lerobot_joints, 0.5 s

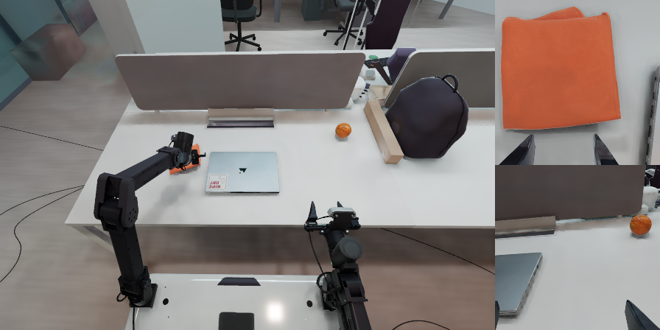R joints 3 1 1 -1 0 5, 246 -294 175, 100 4 -4, 4 -99 -9, 88. L joints -14 112 85 -25 -20 -19, 506 239 106, 61 20 -76, 23 -97 -7, 41. Camera -120 -54 863, 62 3 -79, 1 -100 -2
{"right_j1.pos": 2.6, "right_j2.pos": 1.3, "right_j3.pos": 1.2, "right_j4.pos": -0.7, "right_j5.pos": 0.0, "right_j6.pos": 5.2, "right_grip.pos": 100, "left_j1.pos": -14.1, "left_j2.pos": 111.8, "left_j3.pos": 84.8, "left_j4.pos": -24.9, "left_j5.pos": -20.2, "left_j6.pos": -18.5, "left_grip.pos": 46}

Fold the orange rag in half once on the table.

{"right_j1.pos": 2.6, "right_j2.pos": 1.3, "right_j3.pos": 1.2, "right_j4.pos": -0.7, "right_j5.pos": 0.0, "right_j6.pos": 5.2, "right_grip.pos": 100, "left_j1.pos": -14.0, "left_j2.pos": 122.9, "left_j3.pos": 103.6, "left_j4.pos": -39.3, "left_j5.pos": -20.3, "left_j6.pos": -22.0, "left_grip.pos": 36}
